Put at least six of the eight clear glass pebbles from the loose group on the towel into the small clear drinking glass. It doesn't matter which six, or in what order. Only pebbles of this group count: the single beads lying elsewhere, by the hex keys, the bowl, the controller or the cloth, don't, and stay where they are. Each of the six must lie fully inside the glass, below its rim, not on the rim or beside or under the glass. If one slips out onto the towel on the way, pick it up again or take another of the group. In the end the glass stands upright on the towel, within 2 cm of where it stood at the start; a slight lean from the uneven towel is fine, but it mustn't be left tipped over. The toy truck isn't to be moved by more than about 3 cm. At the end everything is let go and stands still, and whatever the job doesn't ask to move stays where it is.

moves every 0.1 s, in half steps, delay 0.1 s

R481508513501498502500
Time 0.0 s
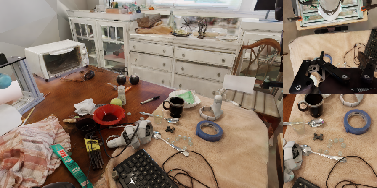C531 R589537351518598488437502422087e678471299

R461516526503498505500
R441528539505496506500
R429536548503494505500
R426540551503492505500
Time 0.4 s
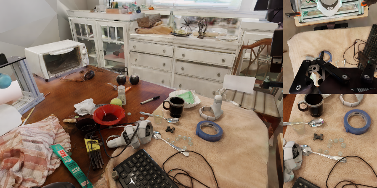C531 R583540354515598490437502422087e676470301

R425540555503492505500
R425538557505492506500
R424538561505492506500
R442526549503492503500
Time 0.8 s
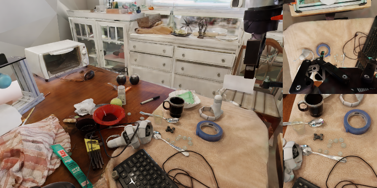C531 R574546360512599491439501421087e669466305

R443528550503492503500
R439532553505492504500
R431538557505492506500
R447530547503492503500
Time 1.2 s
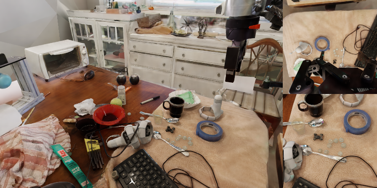C531 R564552366509599493441500419087e660463311

R447536547503492503500
R442540549505492504500
R434546554507492506500
R449538545505492504500
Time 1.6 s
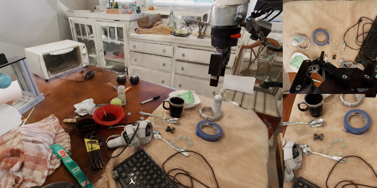C531 R557558371507600495442500418087e653461315

R449542545505492504500
R446548549505492504500
R442552549505492506500
R452544542503492503500
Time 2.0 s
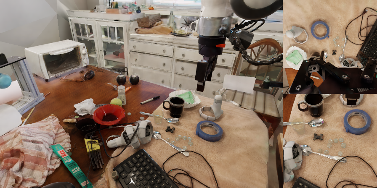C531 R549565376504600497444500417087e645460320

R458542538503492503500
R465536533503494503500
R468532530503494503500
R473528527504494501500
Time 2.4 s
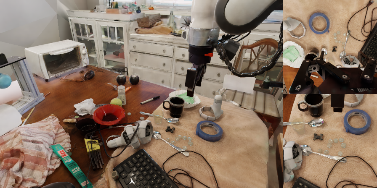C531 R542574381501600498446499416088e637461325

R478522525
R481518523
R483514522
R484512520
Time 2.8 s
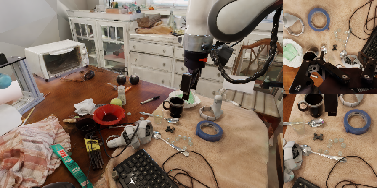C531 R540578383501600498446499416088e633462328

R486510521
R486512521504496501500
R489508517
R493504517
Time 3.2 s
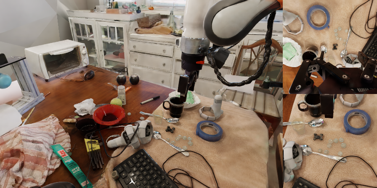C531 R538580384501600499446499416088e631462329

R495498515
R496496513
R496494513
R496496513
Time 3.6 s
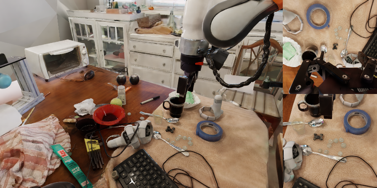C531 R537581384501600499446499416088e630462329

R497496510
R498498506
hold
hold
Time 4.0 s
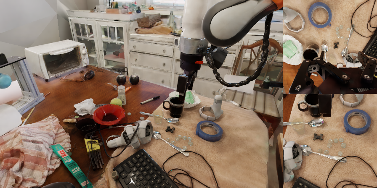C531 R537580385501600500448500415088e630462330

hold
hold
R508508488500510500460
R514516475500520500460
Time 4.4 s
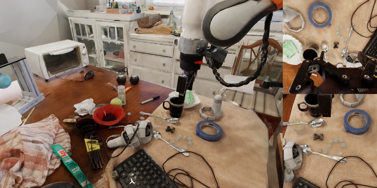C531 R537580385501600500448500415088e630462330

R524538461500536500460
R532558447499546502460
R535576444499552502466
R536584442499556502476
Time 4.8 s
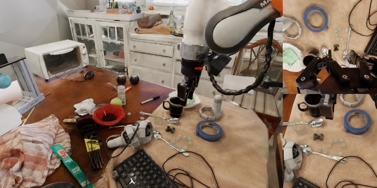C531 R539585382501600500436500423049e629462330

R528564454500544500486
R524566461500544500500
R521572464499546502500
R519560472499538502500
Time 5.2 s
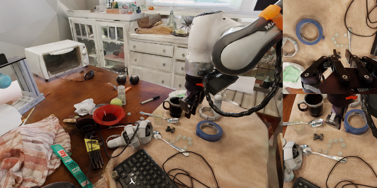C531 R542596376501600500421500439030e627463330

R519570472500542500500
R516576474500546500500
R513564477500540500500
R513566479500538500500
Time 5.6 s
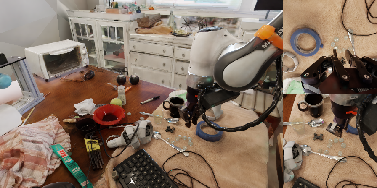C531 R544606374500600500411500455030e623464332

R511560484500536500500
R510556486500534500500
R510550486500530500500
R510542488500526500500
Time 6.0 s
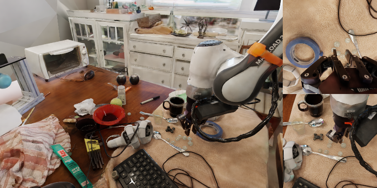C531 R544615372500600500405500469030e617466335

R509534490500522500500
R511526493500518500500
R511522493501516498500
R510520495501516498500
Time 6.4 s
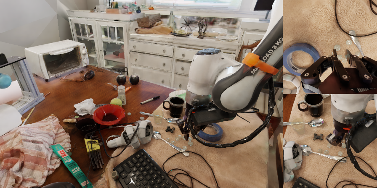C531 R544620372500600499403500477030e613468338

R508520494500516500500
R508520494500516500500
R507514496500512500500
R508508494500510500500
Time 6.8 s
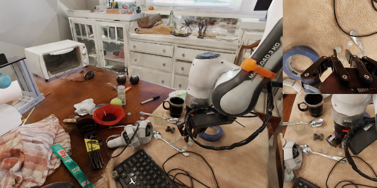C531 R545623372500600500402500481030e611469339

R506502495500508500500
R506500495500508500500
R506498495500508500500
R506498495500506500500
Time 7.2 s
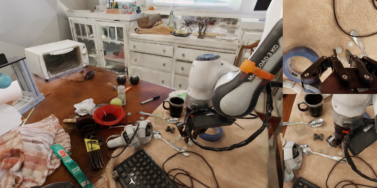C531 R545624371500600500402500482030e611470339

R506498495
R507498496
R507498496
R505498497
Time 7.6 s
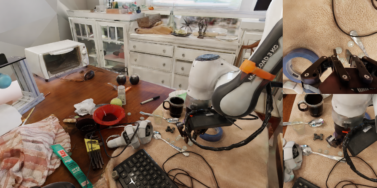C531 R545624371500600500401500484030e611470339

R505498497
R502496499
R502496499
R500496500
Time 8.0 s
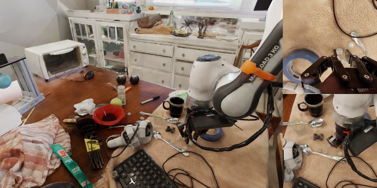C531 R546624371500600499401500485030e611470339

R500496500
R500496500
hold
hold
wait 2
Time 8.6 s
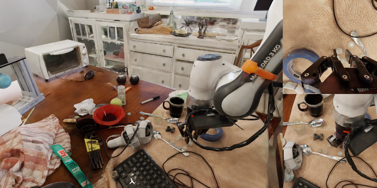C531 R546624371500600500401500485030e611469339

hold
R500508500
R502514501
R500518500
R500522500
R498524501
R495526503
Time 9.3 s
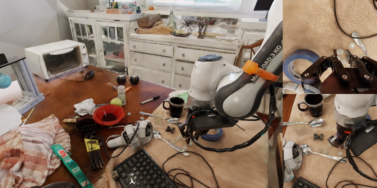C531 R546624371500600500401500485030e611470339

R495528503
R494528505
R494528505
R494526505
